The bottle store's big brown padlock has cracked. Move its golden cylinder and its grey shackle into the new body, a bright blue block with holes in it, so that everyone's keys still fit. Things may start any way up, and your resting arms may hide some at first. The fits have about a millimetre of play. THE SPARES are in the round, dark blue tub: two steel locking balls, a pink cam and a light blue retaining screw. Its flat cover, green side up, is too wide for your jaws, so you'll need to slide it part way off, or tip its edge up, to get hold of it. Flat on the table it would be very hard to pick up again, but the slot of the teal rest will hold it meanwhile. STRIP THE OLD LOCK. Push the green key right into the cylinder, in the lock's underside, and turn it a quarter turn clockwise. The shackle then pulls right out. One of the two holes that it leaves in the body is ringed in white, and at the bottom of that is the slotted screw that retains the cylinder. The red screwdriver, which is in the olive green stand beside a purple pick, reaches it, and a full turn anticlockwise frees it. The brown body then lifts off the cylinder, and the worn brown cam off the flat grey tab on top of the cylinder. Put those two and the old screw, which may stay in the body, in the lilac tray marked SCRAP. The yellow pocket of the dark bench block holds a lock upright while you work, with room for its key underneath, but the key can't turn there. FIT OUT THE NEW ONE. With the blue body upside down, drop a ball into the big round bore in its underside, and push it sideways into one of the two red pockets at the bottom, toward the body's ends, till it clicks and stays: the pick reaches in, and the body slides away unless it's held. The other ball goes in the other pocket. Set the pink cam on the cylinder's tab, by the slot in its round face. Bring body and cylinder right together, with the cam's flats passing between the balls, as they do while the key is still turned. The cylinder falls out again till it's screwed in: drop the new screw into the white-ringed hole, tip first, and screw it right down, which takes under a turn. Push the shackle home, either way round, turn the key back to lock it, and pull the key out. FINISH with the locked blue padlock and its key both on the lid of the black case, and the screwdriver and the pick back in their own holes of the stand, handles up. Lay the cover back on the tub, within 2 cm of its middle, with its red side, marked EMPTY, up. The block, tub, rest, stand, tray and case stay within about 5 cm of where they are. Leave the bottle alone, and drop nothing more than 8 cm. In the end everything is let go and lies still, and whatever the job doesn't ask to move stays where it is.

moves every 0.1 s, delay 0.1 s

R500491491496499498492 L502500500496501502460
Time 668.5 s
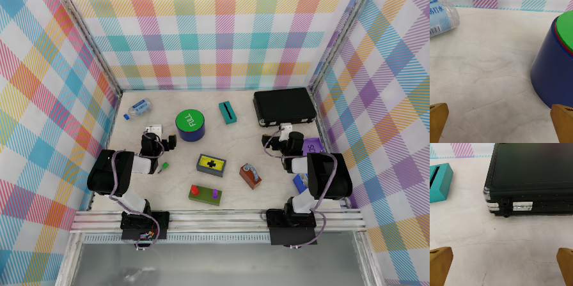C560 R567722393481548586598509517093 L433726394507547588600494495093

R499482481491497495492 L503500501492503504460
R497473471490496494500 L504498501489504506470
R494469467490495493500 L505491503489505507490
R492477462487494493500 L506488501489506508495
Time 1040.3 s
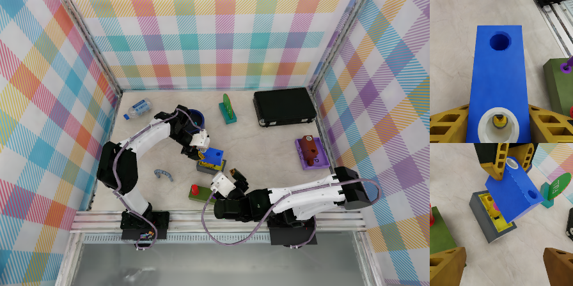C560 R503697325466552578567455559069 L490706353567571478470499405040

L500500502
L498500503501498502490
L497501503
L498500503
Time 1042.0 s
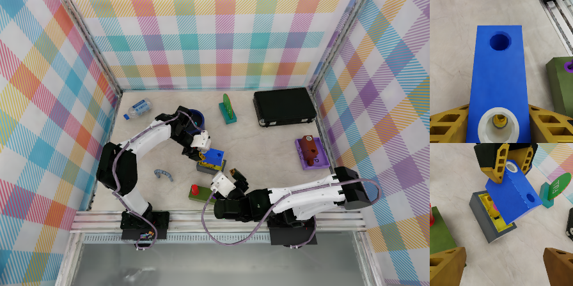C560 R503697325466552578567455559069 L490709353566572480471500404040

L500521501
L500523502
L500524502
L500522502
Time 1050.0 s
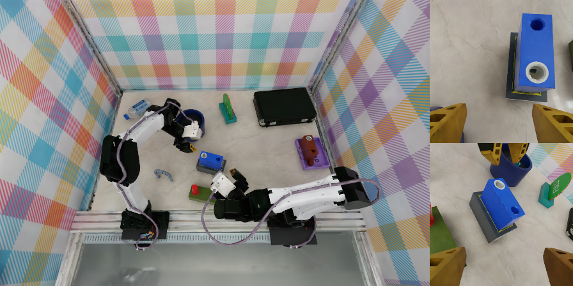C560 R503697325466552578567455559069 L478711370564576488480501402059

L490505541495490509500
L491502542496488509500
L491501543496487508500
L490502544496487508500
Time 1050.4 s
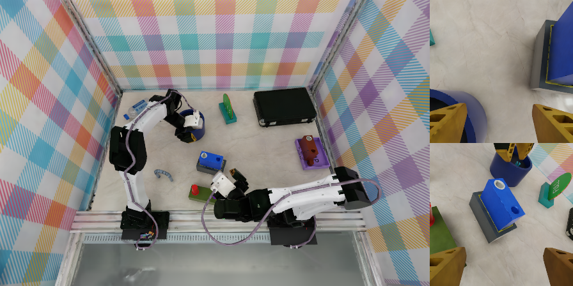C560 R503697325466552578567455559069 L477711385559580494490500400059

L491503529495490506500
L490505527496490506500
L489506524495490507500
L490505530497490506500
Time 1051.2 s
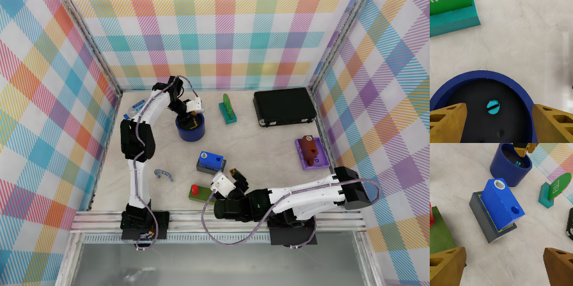C560 R503697325466552578567455559069 L475713403552585503507500400059

L493514506497497502500
L494516507498498502500
L494517507498498502500
L494518508498498502500
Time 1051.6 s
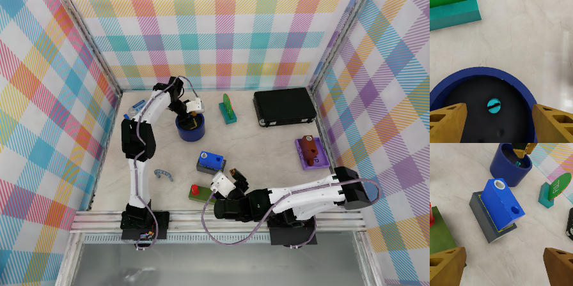C560 R503697325466552578567455559069 L475714403551586502508498400059

L494518507499498502500
L494516507
L494514505
L494511505
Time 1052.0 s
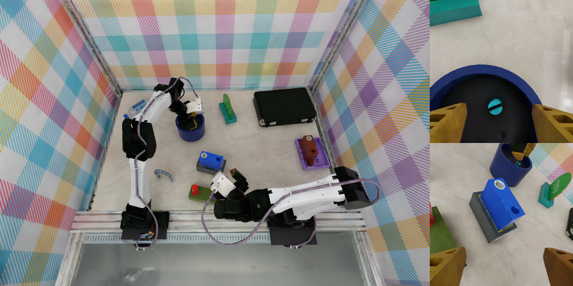C560 R503697325466552578567455559069 L475716403551586503508498400059

L494511504
L494510504
L494510504
L495510503
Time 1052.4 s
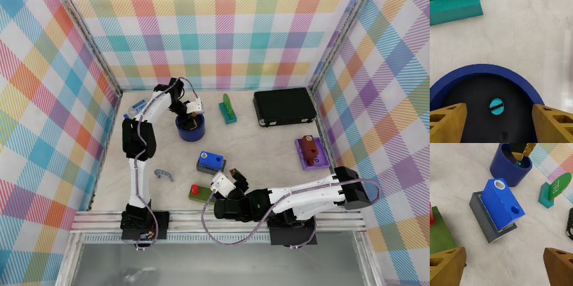C560 R503697325466552578567455559069 L474717404550586503509498400059

L497507502
L499502501
hold
hold
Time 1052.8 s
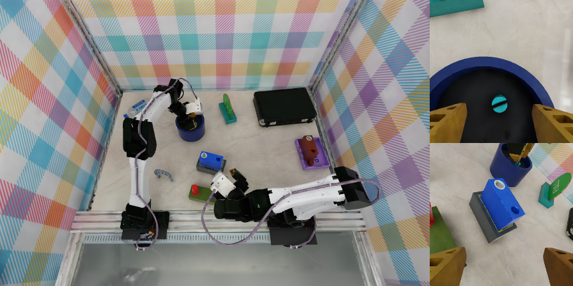C560 R503697325466552578567455559069 L473719404549587502510497401059

hold
L501502500500500500469
L502506500500500500469
L502508500500500501484
L502511499
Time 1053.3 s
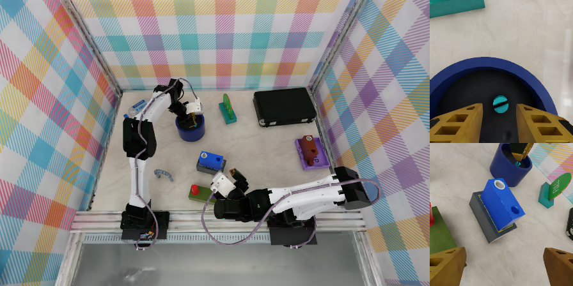C560 R503697325466552578567455559069 L473720405549587503510498401029

L502512499
L502511499499500501500
L502507499
L502504499
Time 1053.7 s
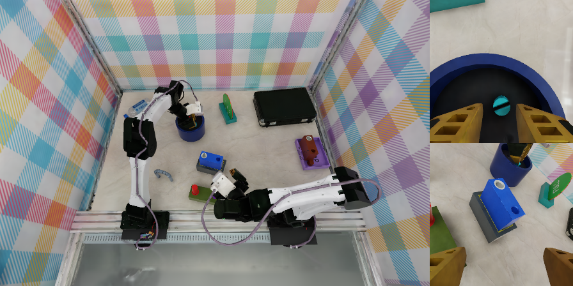C560 R503697325466552578567455559069 L473722405549587503510498401029

L502503498
L502502498
L502502498
L502502498
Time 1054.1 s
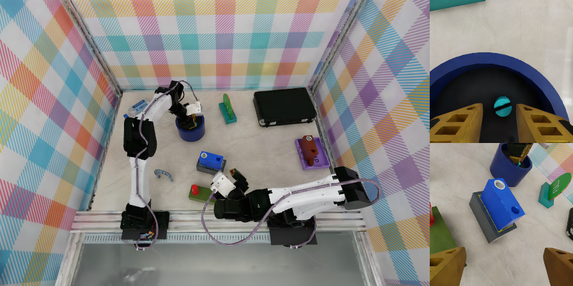C560 R503697325466552578567455559069 L473723405548587503511497401029

L502502498
L501501499
L502500499
L502500499
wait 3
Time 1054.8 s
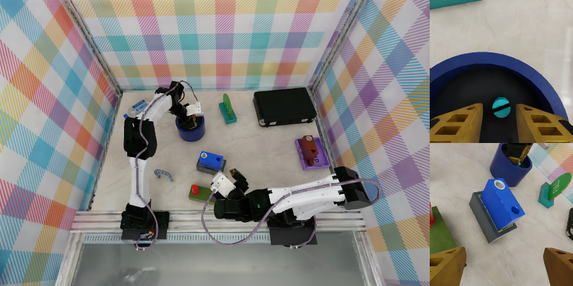C560 R503697325466552578567455559069 L473723405548587503510497401029

hold
hold
L500500500500500500471
L500500500500500500471
L500500500500500500486
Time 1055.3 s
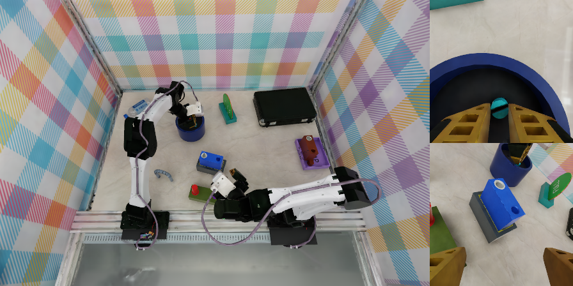C560 R503697325466552578567455559069 L473723405548587502510497401015

L500500500500500501486
L500500500500500501486
L500486500
L500473500
L501454497
L502440492501499499490
L505435477500498498490
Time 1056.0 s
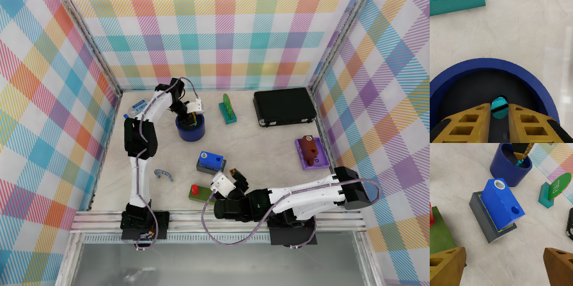C560 R503697325466552578567455559069 L474715406548588504510499401015

L508435460498498498490
L511433444498498498490
L507442455
L506446451501498498490
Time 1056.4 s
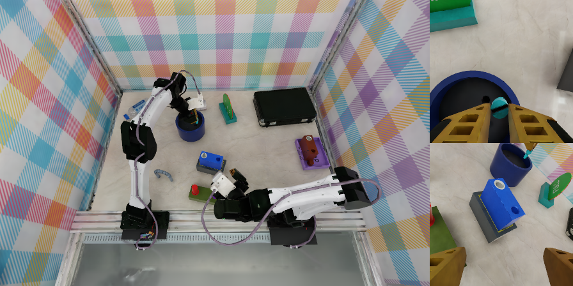C560 R503697325466552578567455559069 L478702395548588502511496401015

L505461454500497499490
L506471449
L508472449
L508477453504498499490
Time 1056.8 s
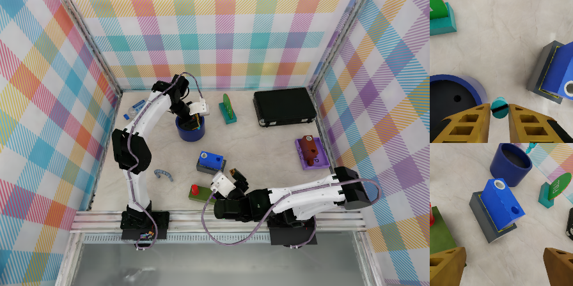C560 R503697325466552578567455559069 L482697380547588498511492401015

L508482457506498499490
L509487460507498498490
L510493466509497497490
L509496473510496496490
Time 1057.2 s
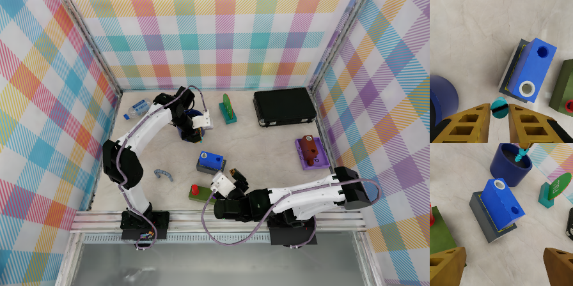C560 R503697325466552578567455559069 L485698363544590496511490401015

L508496480511496496490
L508493488511496495490
L506490496510496495490
L504491501510497494490
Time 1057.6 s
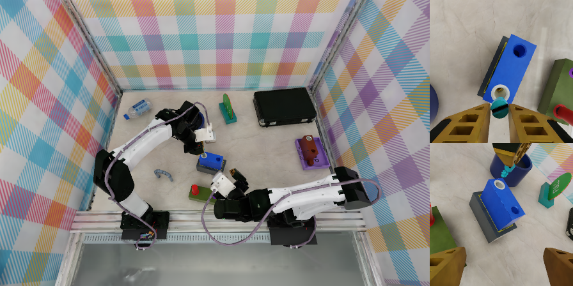C560 R503697325466552578567455559069 L487703355543590499512493401015

L503492504509497495490
L502493504508498495490
L503490504508499495490
L503490504508499495490
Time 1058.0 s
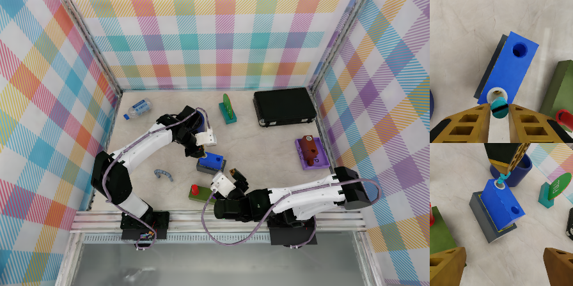C560 R503697325466552578567455559069 L487706355544590501514495401015

L502489503508499495490
L502489503508500495490
L502488503507500495490
L502488503506500495490
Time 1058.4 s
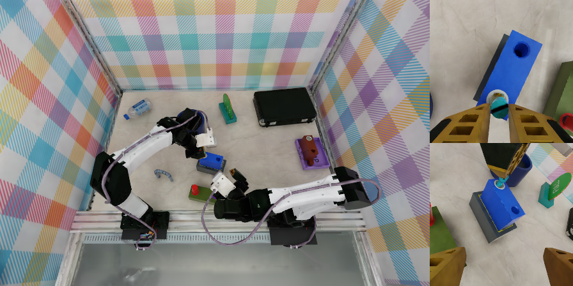C560 R503697325466552578567455559069 L487708355545589503514496401015

L501487502506500496490
L501485502506500496490
L501484502506500496490
L501484502506500496490
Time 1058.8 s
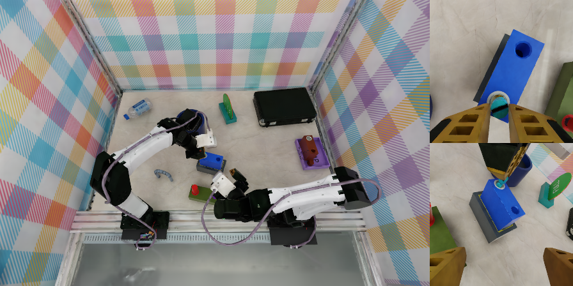C560 R503697325466552578567455559069 L487709355545589503514496401015

L501484502506500496490
L501485502505500496490
L501490502504500497490
L501496501
